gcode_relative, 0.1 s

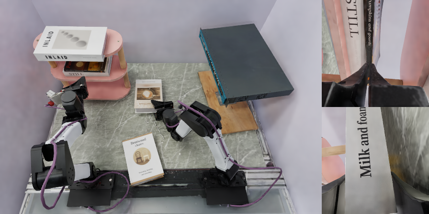R 399 20 41, 92 30 -24, -24 -5 -97, 53. L 410 355 252, 95 30 -6, 6 2 100, 4. Camera -179 8 966, 52 -2 -85, -2 -100 2

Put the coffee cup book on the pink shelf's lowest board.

T1 G91 G1 X0.3 Y0.2 Z10.8 A0.6 B-1.3 C0.0 S35.8
T2 G91 G1 X0.0 Y0.0 Z0.0 A0.0 B0.0 C0.0 S4.1
